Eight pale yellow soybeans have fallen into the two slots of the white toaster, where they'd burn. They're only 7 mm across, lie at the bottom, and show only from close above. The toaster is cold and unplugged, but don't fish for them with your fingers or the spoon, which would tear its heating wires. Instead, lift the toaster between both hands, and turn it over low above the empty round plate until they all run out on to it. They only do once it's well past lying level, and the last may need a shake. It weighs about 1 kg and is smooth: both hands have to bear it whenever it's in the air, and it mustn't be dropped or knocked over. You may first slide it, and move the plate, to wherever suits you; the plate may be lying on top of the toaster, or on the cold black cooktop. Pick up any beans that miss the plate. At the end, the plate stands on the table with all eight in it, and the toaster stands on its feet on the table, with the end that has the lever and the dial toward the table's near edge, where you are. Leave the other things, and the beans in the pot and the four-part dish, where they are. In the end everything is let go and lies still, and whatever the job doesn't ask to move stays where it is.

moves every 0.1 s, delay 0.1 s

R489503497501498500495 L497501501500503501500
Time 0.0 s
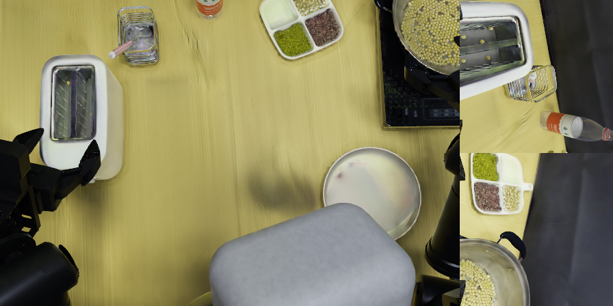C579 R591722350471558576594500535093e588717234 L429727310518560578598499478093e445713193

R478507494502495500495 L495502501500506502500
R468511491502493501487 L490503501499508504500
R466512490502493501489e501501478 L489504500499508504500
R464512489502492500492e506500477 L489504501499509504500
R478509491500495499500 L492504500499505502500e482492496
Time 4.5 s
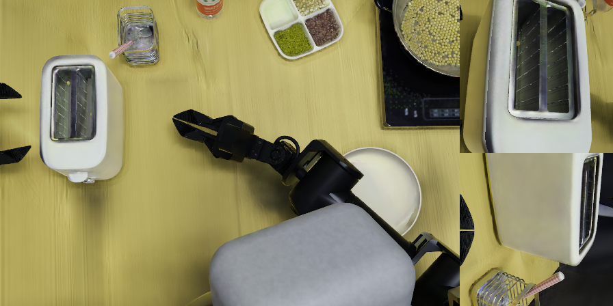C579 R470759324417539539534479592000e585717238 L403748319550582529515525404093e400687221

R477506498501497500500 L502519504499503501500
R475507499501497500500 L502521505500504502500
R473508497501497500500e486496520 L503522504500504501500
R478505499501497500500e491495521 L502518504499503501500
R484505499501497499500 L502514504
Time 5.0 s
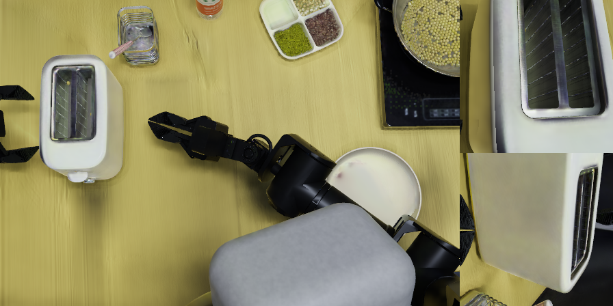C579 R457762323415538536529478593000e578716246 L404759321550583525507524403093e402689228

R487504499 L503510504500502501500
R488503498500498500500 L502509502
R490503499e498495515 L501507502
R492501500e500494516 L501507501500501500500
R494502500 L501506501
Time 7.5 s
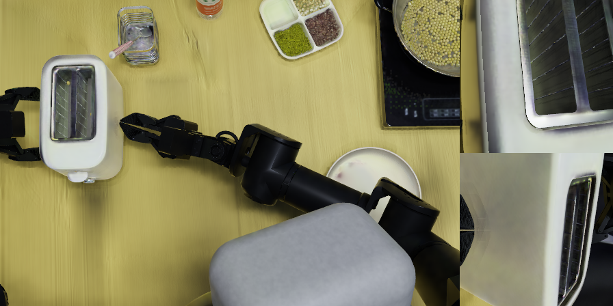C579 R442765323414538533525476594000e569710260 L408769323549584523503524403093e406692235

R491491496500498502500e499495509 L507497502501501499500
R490489495e500495510 L509496503
R488486494501498502500 L511494504502502498500
R486482493501498503500 L513493504502502498500
R484479491501497504500 L515492504502503497500
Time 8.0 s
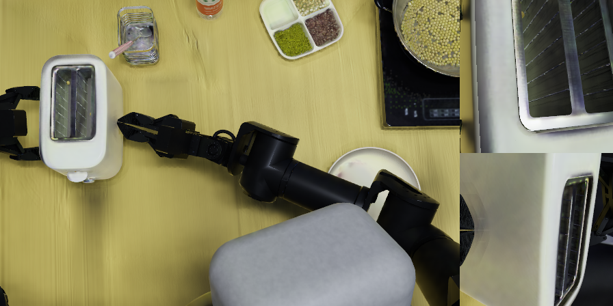C579 R441765323414538533525476594000e569709263 L408768323549584523504524403093e406692234

R484479491501497505500 L515492505503503497500
R483476490501497505500 L516491505503503497500
R481472489501497506500e499495509 L517489505503503497500
R481469489501497506500e500494511 L517487505503503496500
R481466489501496505500 L516485505502502496500
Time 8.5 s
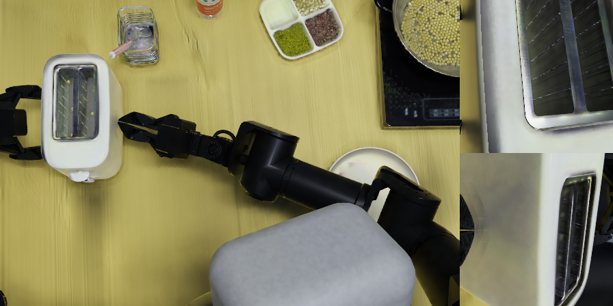C579 R442765323414539533526477594000e570708264 L409767323549584523503524403093e406692233

R480468488501496506500 L515489504502502497500
R480471488501496506500 L515492504503503497500
R481473488501496506500 L515494504503503497500
R480474488501496506500 L515495504502502497500
R480473488501496506500 L515495504502502497500
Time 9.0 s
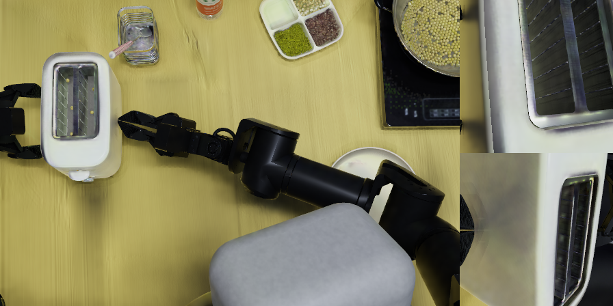C579 R442763323414540533525477594000e571708266 L409765323549584523503524403093e405692232

R480473488501497506500 L515495504502503497500
R480474488501497507500 L515494505503503497500
R480474488501496507500 L515495504503503497500
R481474488501496506500 L515495504502502497500
R480474488501496506500 L515495504502502497500
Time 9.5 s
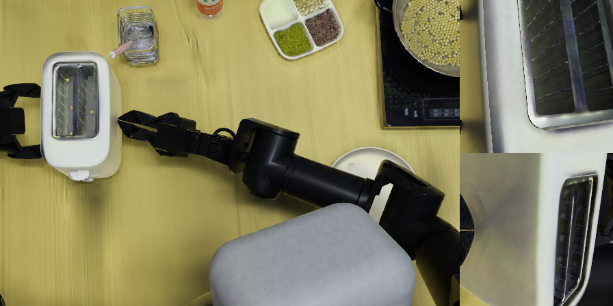C579 R442763324414539533525477594000e571708266 L409765323549584523503524403093e405692232

R480473488501497506500 L515495504502502497500
R480474488501497506500 L515495504503503497500
R480474488501496506500 L515495504503503497500
R480474487501496506500 L515495504502503497500
R480474488501496506500 L515495504502502497500
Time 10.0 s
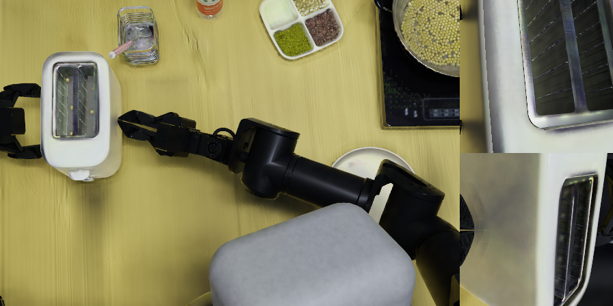C579 R442763324414540533525476594000e571707266 L409765323549584523503525403093e405692232

R480474488501497506500 L515495504502502497500
R480474488501497506500 L515495504502503496500
R480474488501496506500 L515495504502503496500
R481474488501496506500 L515496504502502497500
R481474488501497506500 L515497504502502497500
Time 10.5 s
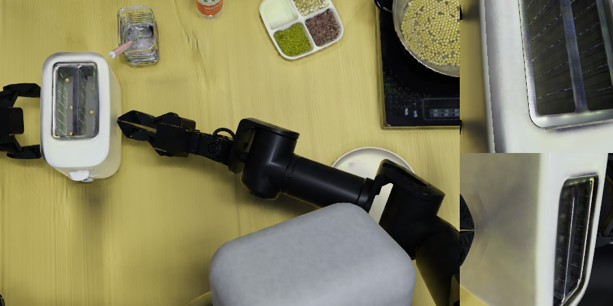C579 R442763323414540533525476594000e571707266 L409764323549584523503524403093e405692232

R481475488501497506500 L515496505503502497500
R481475488501496506500 L515495505503503497500
R481475488501496506500 L515495504502503497500
R481475488501497506500 L515495504502503497500
R481474489501497506500 L515495505502502497500
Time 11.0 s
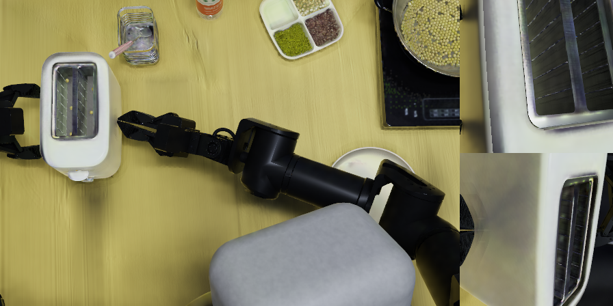C579 R442763323414540533525476594000e571707266 L409764323549584523503524403093e405692232

R481475489501497506500 L515496505502502497500
R481475489501496506500 L515496504502502497500
R481475488501496506500 L515496504503502497500
R484472484501496507500 L519494500503503496500
R486470480501496507500 L523491497503503495500
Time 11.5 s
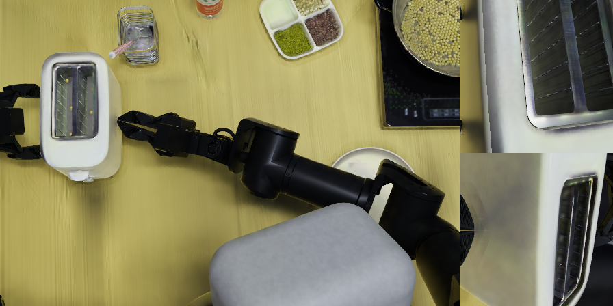C579 R442763323414540533525476594000e572708266 L409765323549584523504525403093e405692231

R492471474501495507500 L528491490502504493500
R495473470501494508500 L531493485502504492500
R502475465501494508500 L537494480502504490500
R506474463501494508500 L541495477502505489500
R498473471501495508500 L532495485502504492500
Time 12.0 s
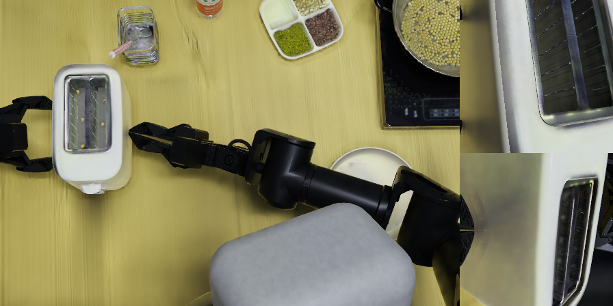C579 R449762316412538530522476594000e581709263 L417763315557579522504525403093e405693223

R500475472501495508500 L533495486502504492500
R506473471501494508500e523498496 L539493483503504490500
R501476475501495507500e516498498 L534495487502503492500
R502476475501495507500 L534495486502503492500
R508473473501494509500 L540492484503504491500
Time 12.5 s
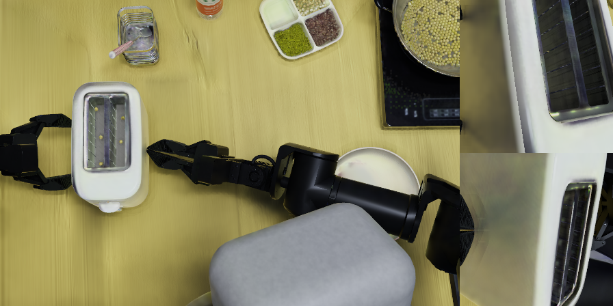C579 R458762307411536527519476595000e593708260 L426763307564574521503524403093e406695215

R503476477501495507500 L534494487502504492500
R504479477501495506500 L536494487502504492500
R509475476501495508500 L541492485502504490500
R505478479500496507500 L535494488502503491500
R505478479500496507500 L535494488502503492500
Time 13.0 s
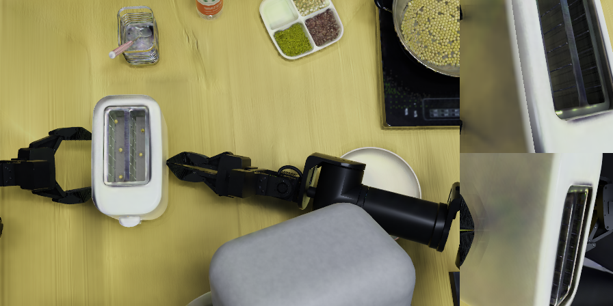C579 R469762300409533524516476596000e604706256 L438763300571567519503524403093e408697209

R510475477501495508500 L540492486502504491500
R506479481501495507500e512499489 L535492489502504492500
R506480481501495506500e512499488 L536493488502503492500
R513477480501495508500 L542492487502503490500
R507479483500496507500 L536492489502503491500
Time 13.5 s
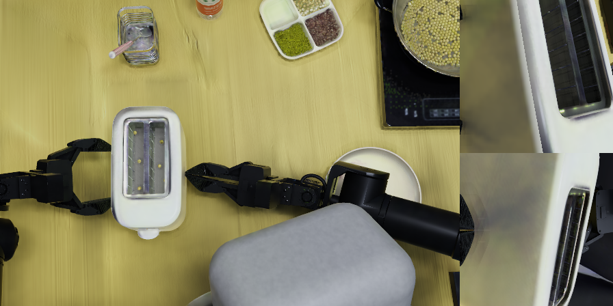C579 R480761294407530520513476596000e612704252 L448763294577561518503525403093e411699204

R507481483500496506500 L536492489502504491500
R513479481501496507500 L542491487502504490500
R508481484501496506500 L536492490502503492500
R508482484500496506500 L536493489502503492500
R514479482501495508500 L542492488502504490500
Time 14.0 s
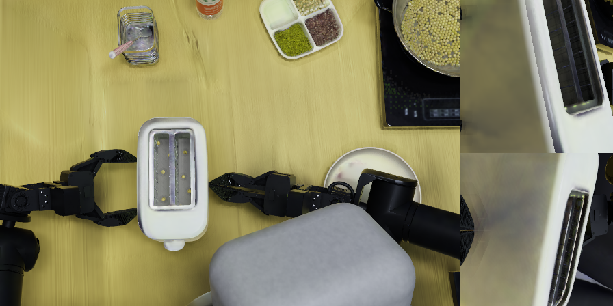C579 R491761289405528517510476596000e620700248 L460762289583553516503525403093e415701200

R509484485500496506500 L536492489502503492500
R510487487500497505500 L537491489502503491500
R515483484501496507500 L542491488502504490500
R509485487500496506500 L536492490501503492500
R510488487500496505500 L537492489501503492500
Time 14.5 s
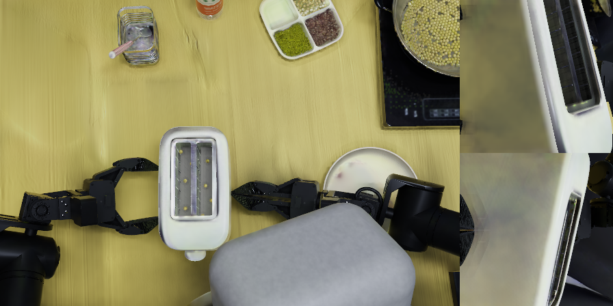C579 R503760284404524513507476597000e626696245 L472762284588545514503525403093e420704198

R516484486501496506500e508496489 L543491488502503490500
R511487488500497505500e506498490 L537491490502503491500
R511488488500497505500 L537492490502503491500
R515482486501496507500 L541491489502503491500
R510487489500497505500 L536492491501503492500
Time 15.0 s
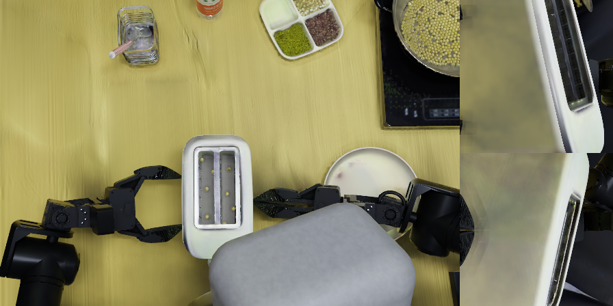C579 R514760280403522509504475597000e630693242 L484762280592537512503525403093e425706196

R511489489500497505500 L536491490501503492500
R516485488500496507500 L541491489502503490500
R511489490500497505500 L536491491502503492500
R509491491500498505500 L533492492501503493500
R509486491501497506500 L533491492502503492500
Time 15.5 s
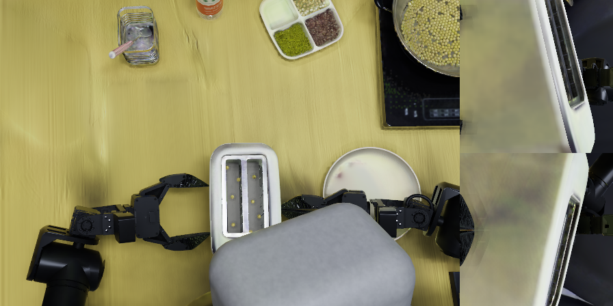C579 R526760276402520506501476597000e633690241 L496762276595528510503524403093e431709195

R512490491500497505500 L536491491502503492500
R502490493500498505500 L526492493501502494500
R499489494500498505500 L523492494501502495500
R499487493500498505500 L523493494501502495500
R499488494501498505500 L523493495501503495500
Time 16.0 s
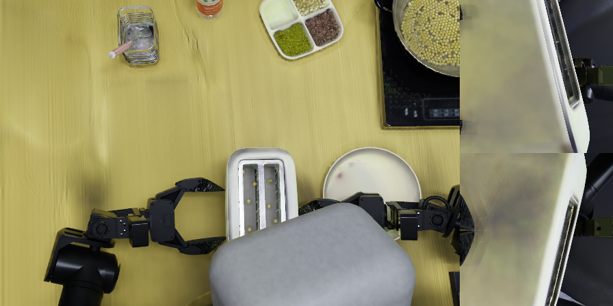C579 R534760274402518503499476597000e634689240 L504761274597522509503524403093e435711196

R498488494501498505500 L521492495501503495500
R495489495500498505500 L519492495502502495500
R494488495500498505500 L518492495501502496500
R494488496500499505500 L517492496501502496500
R493487496501499505500 L517492496501502496500
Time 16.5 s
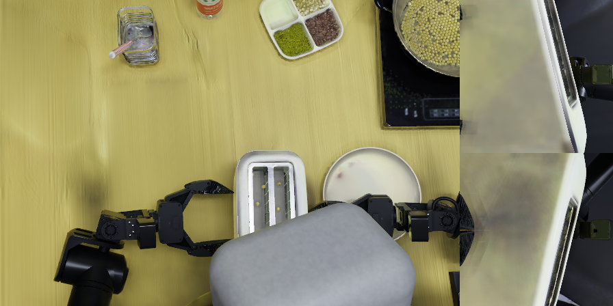C579 R538760273402518502498476597000e634689240 L508761273598519508503524403093e437712196

R494488495501498505500 L518492495501502496500
R493488495501498505500 L516492495501502496500
R490489497500499504500 L514492496502501497500
R488488497500499504500 L511493497501501497500
R487487497500499505500 L511493497501501497500e499500501
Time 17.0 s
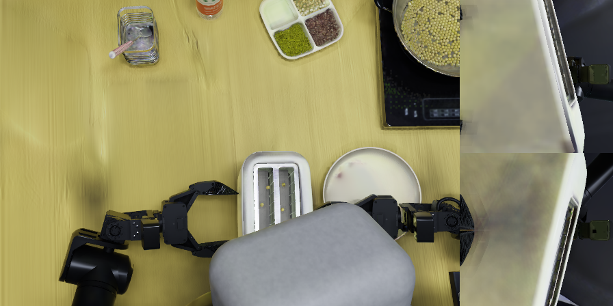C579 R540761273402518502497476597000e634689240 L510761272598518507503524403093e438713197

R487486496501499505500e497505496 L510493497501501497500
R487486495501498505500 L510493496501502498500
R486486496500498505500 L510493497501502498500
R486486497500499506500 L509492498501502498500
R486486497501499505500 L509492498502502498500
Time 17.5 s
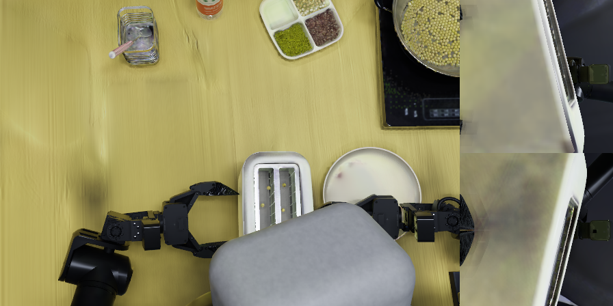C579 R540761272402518501497476597000e634689239 L510761272598517507503524403093e437712197

R486487497501499505500 L510492497502501498500
R487487496501499505500 L510493497501501497500
R487486496501499505500 L510492497501502497500
R487486496501498505500 L510492497501502497500
R487486497500498505500 L510492498
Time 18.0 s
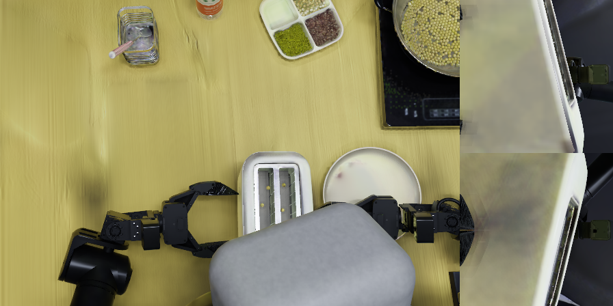C579 R540761272402518502497476597000e634689239 L510761272598517507503524403093e437712197

R487486497500499505500 L510493497
R487487497501499505500 L510493497
R487487497501499505500 L510493497
R487487496501499505500 L510493497
R487487496501499505500 L510493497
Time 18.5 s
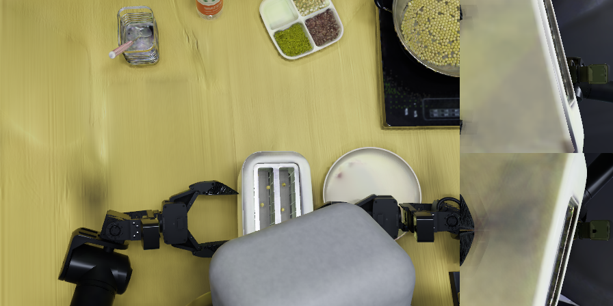C579 R540761272402518502497476597000e634689239 L510761272598517507503524403093e437712197

R487487496501498505500 L510493497
R487486496500498505500 L510493497
R487486497500499505500 L510493497
R487487497501499505500 L510493497
R487487497501499505500 L510493497
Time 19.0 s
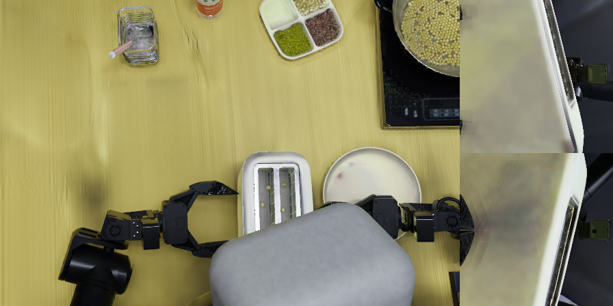C579 R540761272402518502497476597000e634689239 L510761272598517507503524403093e437712197

R487486497501499505500 L510493497
R487486497501499505500 L510493497
R487479496498498505500 L510486497498501498500
R488472496495498505500 L510478497495501497500
R487467496491498506500 L510472496492502496500
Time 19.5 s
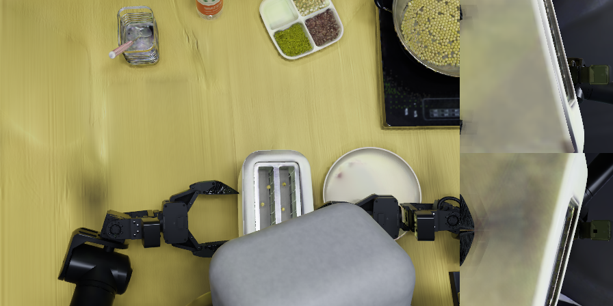C579 R540759273402518501497479598000e635688239 L511760273598517507503521402093e436712196

R486468495487498506500 L509474496489502496500
R490468495485498505500 L512473495486502496500
R494468494484499505500 L516472495484502495500
R500467495483499505500 L522469496484503494500
R505467495483499505500 L527469496484504494500
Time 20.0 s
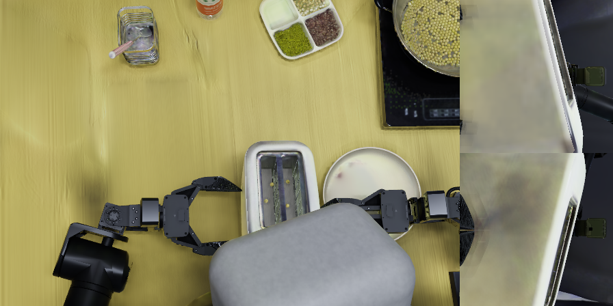C579 R542750273401516498499505600000e641678239 L512751273599516503504494400093e433709193

R512467496483500505500 L534467497483504495500
R516467496483501505500 L537465498483505495500
R520472496483501505500 L541466498484505494500
R523477497482501505500 L544470499484505494500
R510485497490500504500 L531477498492503495500
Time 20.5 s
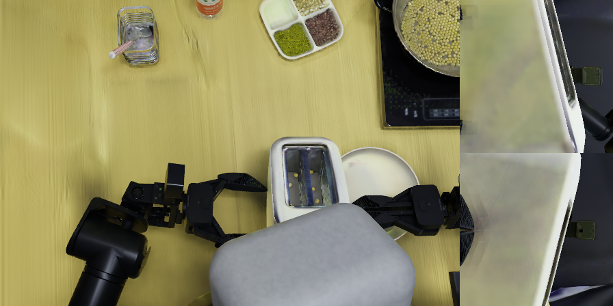C579 R555740273401511497502537593000e647666238 L525742273599513494500461408093e434711197

R510487496491501503500 L531479498492504495500
R518486497486502504500 L539480497486504495500
R513489496490500504500 L534480498490504495500
R513491496490500504500 L534481498491504495500
R519491497485501505500 L540482498486504495500
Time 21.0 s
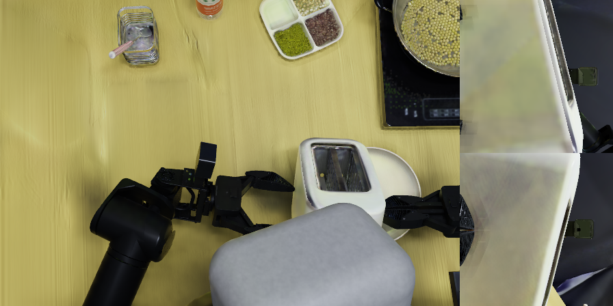C579 R567737273400509500505555583000e649659236 L537739274599511489497444417093e440715205

R513492497490500504500 L534483497490503495500
R511494497490501504500 L532484498490503495500
R517493497485502505500 L538486497484504496500e521505524
R522496498482502505500 L543487498482504496500e525505528
R519498498483501506500 L540489498483504496500
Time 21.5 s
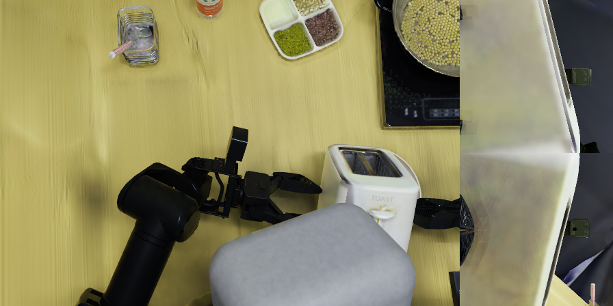C579 R581736273400507504507575566000e649656236 L551738275599507485495425434093e450718214

R515499500483501506500 L536491497482503497500
R511499502483502506500 L532492498482503497500
R504498504484501506500 L524491499482502497500e517499518
R499499504484501506500 L519492499482501497500e512499516
R493499505484501507500 L512493497482501497500
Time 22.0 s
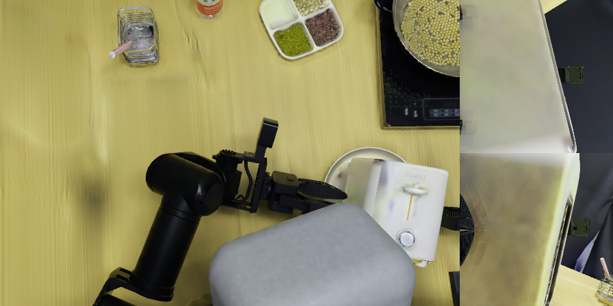C579 R592739271400504506506593537000e649657236 L563740276598504482496408462093e461719224

R490498505484501507500 L510493496481500498500
R488497506484501507500 L508491498481499498500
R488495506484501507500 L508490498482500497500
R488494506487501506500 L508489498484500497500
R488493506490501506500 L508488497487500497500
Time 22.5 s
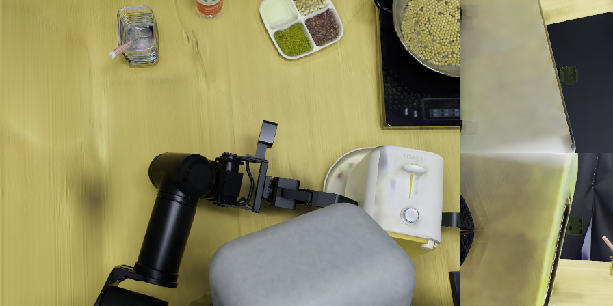C579 R593742271400502509502600506000e648661238 L563742276599502483501400493093e464719228

R488492507490501506500 L507486496488500497500
R488491506489500506500 L507485496487500497500
R488490507490501506500 L508484497487500497500
R488490507490501506500 L508484497488501497500
R488490506490501505500 L508484496488501497500
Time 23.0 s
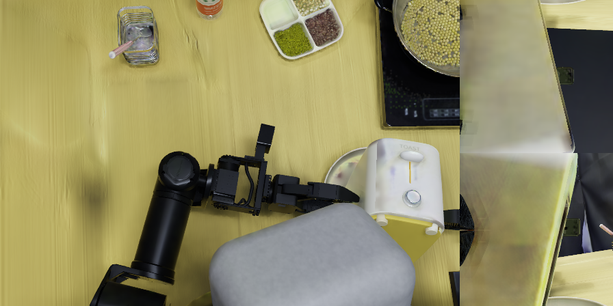C579 R593741271401501510499599484000e647662239 L563742276599501485504401515093e463718230

R489489505490500505500 L508483496488500497500
R490489505487501505500 L509483495486500497500
R490489506485501505500 L509483494484500498500e491501495
R490490505485501505500 L509483493483501498500e484501495
R489490504485500505500e497510501 L508482489484502498500
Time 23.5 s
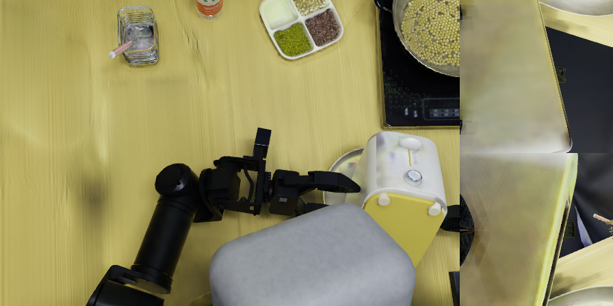C579 R593738272401500513495592460000e647663241 L563739277599501488506408540093e461718229

R490489504484500505500e497509500 L509481491484502499500
R490488505484501505500 L508480491484501499500
R490493503484501504500 L509484490485501499500e482499494
R490496504485501504500 L509487491485501498500e480498498
R489497503491500504500 L508488491492502498500
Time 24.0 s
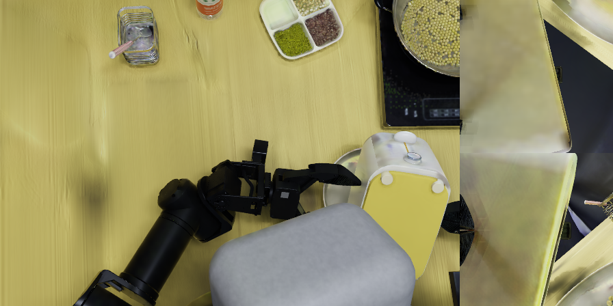C579 R593735272401502515492576435000e646666241 L563737277599502489509425565093e454719226

R490496503498500504500 L508486491498502497500
R490495503500500504500 L508486493501501496500
R490495503500500504500 L508487493501501496500
R489496502500500504500 L508488493501501496500
R489495502500500504500 L508488494500501497500
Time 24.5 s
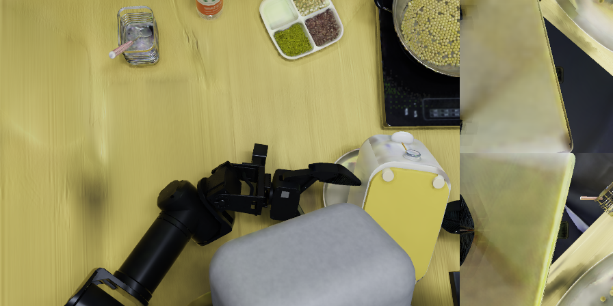C579 R593736273401502515491572431000e645667242 L563737276599502488510428569093e451718226

R489495502500500504500 L508488495500501497500
R489495503500500504500 L508487494501501496500
R489495503501500504500 L508487494501501496500
R489494503501500504500 L508487495501501496500
R489494503500500504500 L508488495500501496500
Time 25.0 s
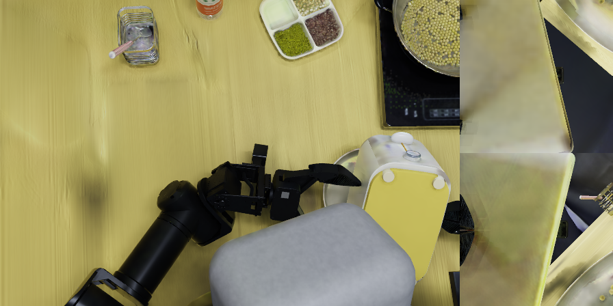C579 R593736272401503515492572432000e645667242 L563737276599503488510428569093e451718226

R489494503500500505500 L508488495500501496500
R489494503500500505500 L508487495501501497500
R489494503500500504500 L508487495501501497500
R489494503500500504500 L508487495501501496500
R489494503500500504500 L508487495501501496500
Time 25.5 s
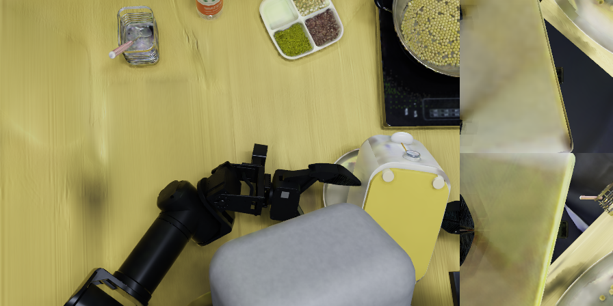C579 R593736272401502515491572431000e645667242 L563737276599503488510428569093e451718226

R489494503500500504500 L508488495500501496500
R489494503500500504500 L508488495500501497500
R490494503501500504500 L508487495501501497500
R490494503501500504500 L509487495501501496500
R490493503500500505500 L508487494501501496500
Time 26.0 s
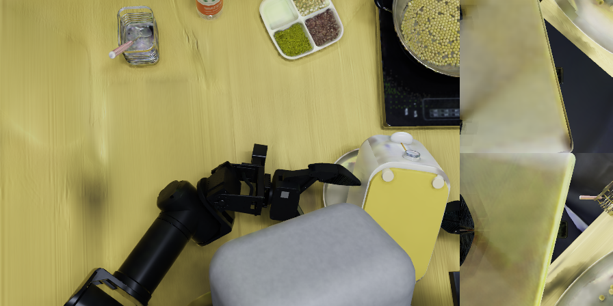C579 R593736273401503515492572431000e645667242 L563737276599503488510428569093e451718226

R489493502500500505500 L508487495500501496500
R489494502500499504500 L508488495501501497500
R489495502500499504500 L508488495501501497500
R489495503500500504500 L508488495501501497500
R489494503501500504500 L508487495500501496500
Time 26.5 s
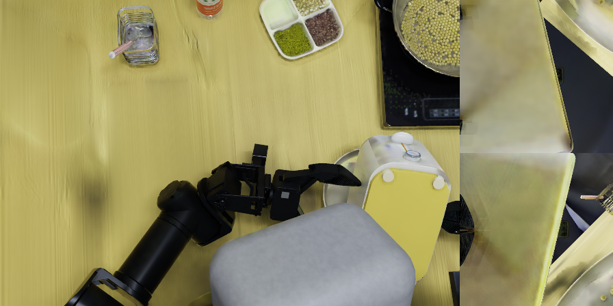C579 R593736272401502514492572431000e645667242 L563737276599503488510428569093e451718226

R489494503501500504500 L508487495500501496500
R489494503500500504500 L508487495501501496500
R489494502500500504500 L508487495501501496500
R489494502500500504500 L508487495501501497500
R489493503500500505500 L508487495501501497500
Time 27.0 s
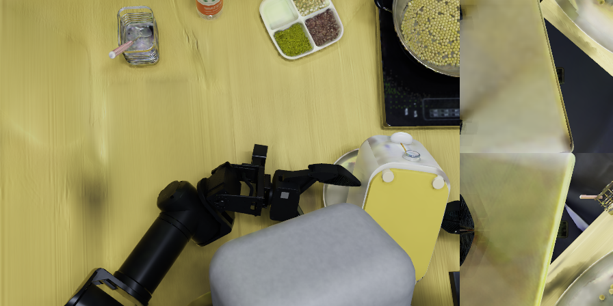C579 R593736272401503515492572431000e645667242 L563737276599502488510428569093e451718226

R489493503500500505500 L508487495501501496500
R489494502500500504500 L508488495500501496500
R489494502501500504500 L508488495500501497500
R490494503501500504500 L508487495501501497500
R489494502500500504500 L508487494501501496500
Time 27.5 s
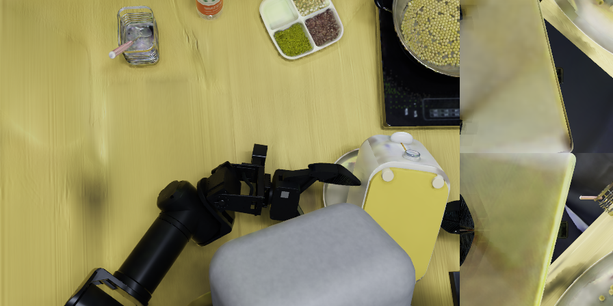C579 R593736273401502515491572432000e645667242 L563737276599503488510428569093e451718226

R489494502500499504500 L508488494501501496500
R489493503500500505500 L508488495500501496500
R489494503500500504500 L508488495500501496500
R489494502500500504500 L508488495501501497500
R490494502500500504500 L509487495501501497500
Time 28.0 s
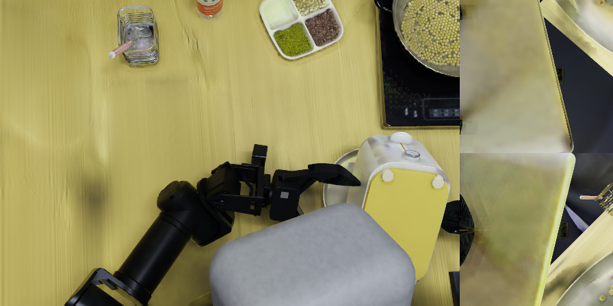C579 R593736273401503515492572431000e645667242 L563737276599502488510428569093e451718226

R490493503500500504500 L508487495501501496500
R489494503500500504500 L508487494501501496500
R489494503501500504500 L508487495500501496500
R489494503501500505500 L508487496500501497500
R489493503500500505500 L508487495501501497500
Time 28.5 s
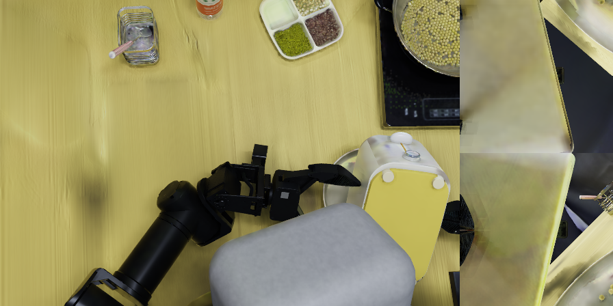C579 R593736273401503515492572432000e645667242 L563737276599502488510428569093e451718226

R489494502500499504500 L508488494501501496500
R489494502500500504500 L508488495501501496500
R489494503501500504500 L508488495500501497500
R490494503501500504500 L508488495501501497500
R489494503500500504500 L508487495501501496500
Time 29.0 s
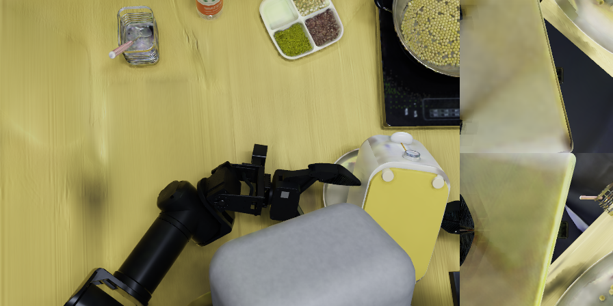C579 R593736273401502515492572432000e645667242 L563737276599503488510428569093e451718226

R489494503500500504500 L508487495501501496500
R489493503500500504500 L508487495500501496500
R490493503500500505500 L508487495501501496500
R490493503500500505500 L508487495501501496500
R489494503501500504500 L508488496501501497500
